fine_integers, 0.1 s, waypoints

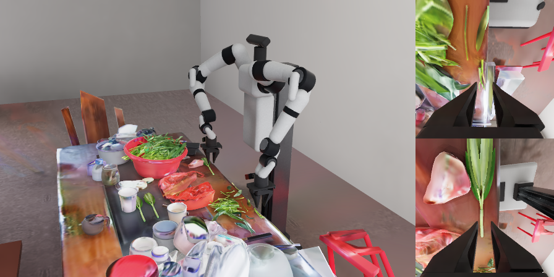R 209 -67 45, 0 -1 -100, -100 7 0, 24. L 170 427 48, -2 1 -100, -100 -2 2, 30. Camera 845 1713 860, -31 -89 -34, -94 33 0
20933,-6715,4486,21373,-22949,45,2411,17002,42712,4780,22435,-21932,-287,2992

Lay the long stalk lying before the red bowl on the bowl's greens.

21118,-6543,4532,21329,-22975,-5,2342,16941,42680,4737,22402,-21999,-147,2925
